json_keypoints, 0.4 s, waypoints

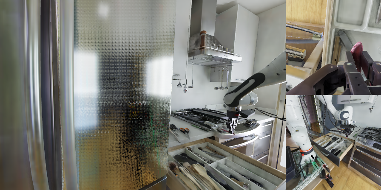R 498 -201 93, 3 -10 -100, -19 98 -10, 17. Camera -46 730 429, 93 -35 -9, -35 -94 3
{"arm": {"points": [494.4, -189.4, 212.4, 501.0, -218.9, 94.8, 494.1, -182.7, 91.2]}}

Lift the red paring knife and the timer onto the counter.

{"arm": {"points": [675.0, -168.4, 193.7, 673.1, -188.5, 75.0, 669.7, -168.9, 73.4]}}
